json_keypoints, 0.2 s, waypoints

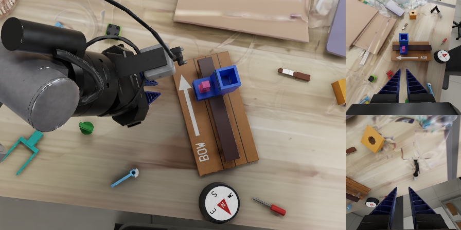R 224 -274 120, -9 4 -99, -45 -89 0, 34. L 290 184 153, 23 -62 -75, -93 -36 2, 17. Camera 126 220 847, 17 -10 -98, 9 -99 12
{"right": {"points": [235.2, -278.7, 239.7, 236.2, -249.7, 120.3, 211.8, -297.6, 120.5]}, "left": {"points": [262.7, 258.3, 243.0, 272.5, 177.4, 152.9, 307.3, 190.9, 152.4]}}

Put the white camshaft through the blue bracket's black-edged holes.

{"right": {"points": [223.3, -318.4, 214.3, 222.7, -289.9, 94.6, 200.9, -339.9, 95.2]}, "left": {"points": [262.4, 258.4, 242.9, 272.4, 177.5, 153.0, 306.9, 190.9, 152.4]}}
